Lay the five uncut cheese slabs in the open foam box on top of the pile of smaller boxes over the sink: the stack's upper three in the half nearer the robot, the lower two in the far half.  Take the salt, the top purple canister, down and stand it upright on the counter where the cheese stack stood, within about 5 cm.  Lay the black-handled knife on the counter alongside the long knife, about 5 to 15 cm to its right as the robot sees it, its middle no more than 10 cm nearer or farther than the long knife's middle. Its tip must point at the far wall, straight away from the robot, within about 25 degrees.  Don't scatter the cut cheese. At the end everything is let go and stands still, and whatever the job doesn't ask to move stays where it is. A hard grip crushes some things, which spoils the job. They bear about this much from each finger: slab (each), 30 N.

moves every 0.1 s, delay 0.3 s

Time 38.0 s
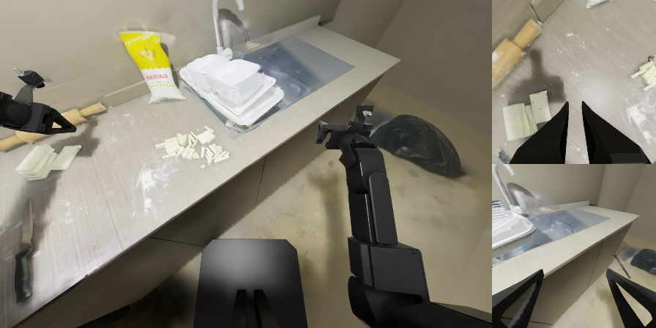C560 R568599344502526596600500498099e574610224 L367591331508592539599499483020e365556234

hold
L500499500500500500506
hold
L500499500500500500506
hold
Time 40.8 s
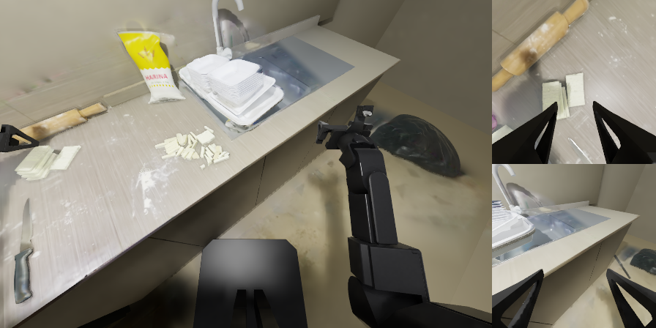C560 R568599344502526596600500498099e574610224 L336594320501590543600501494060e361544227

L492503495499497500500
L500503498
L500503498
L500503498
L500503498
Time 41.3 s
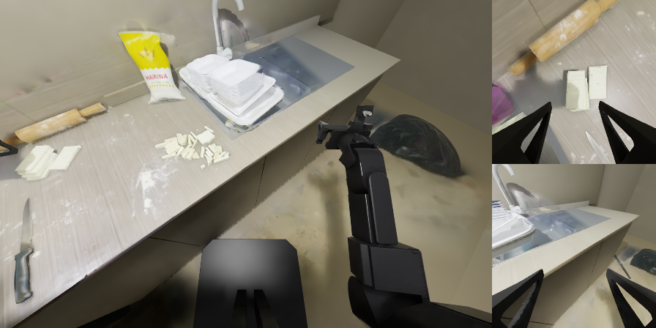C560 R568599344502526596600500498099e574610224 L323595315498590544600502502075e360542227

L501503498
L501503498
L500502499
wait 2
L501513503
L502525506500501499500
L505532508500501497500
L505536507499500497500
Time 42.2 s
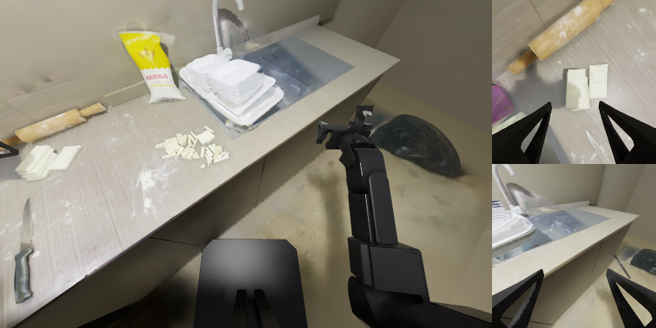C560 R568599344502526596600500498099e574610224 L322597315497590543600503501075e361543228

L503528506
L502520506
L502518506
L504519507
L505514506
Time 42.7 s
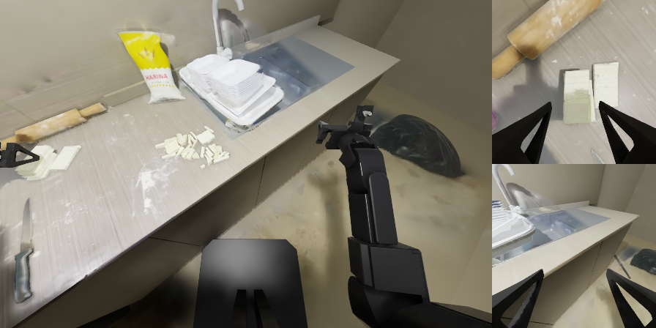C560 R568599344502526596600500498099e574610224 L322608318497590543600503500075e362548234

L505508503
L503503502500500499495
L503502502500500499495
L503502502500500499492
L503502502501500499492
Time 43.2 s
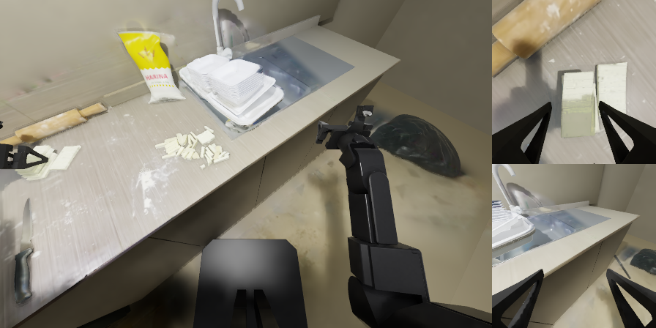C560 R568599344502526596600500498099e574610224 L322613319498591542600502500074e363550237

L503502502501500499492
L503502501500500499492
L502501501500500499492
L500499501500500499492
L500498501500500500492
